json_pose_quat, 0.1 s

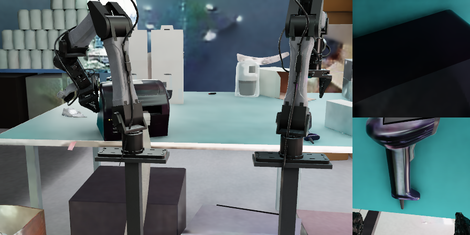R 315 -341 151, -1 1 -100, 12 -99 -1, 72. L 297 433 114, 48 -27 -83, 87 29 41, 94. Camera -1106 -31 369, 97 11 -21, 12 -99 -1
{"right": {"position": [0.315, -0.341, 0.151], "rotation": [0.006, -0.998, -0.060, 0.006], "gripper": 0.072}, "left": {"position": [0.297, 0.433, 0.114], "rotation": [0.287, 0.595, 0.749, 0.046], "gripper": 0.094}}

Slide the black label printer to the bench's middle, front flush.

{"right": {"rotation": [0.006, -0.998, -0.059, 0.005]}, "left": {"position": [0.293, 0.433, 0.113], "rotation": [0.290, 0.592, 0.750, 0.046]}}
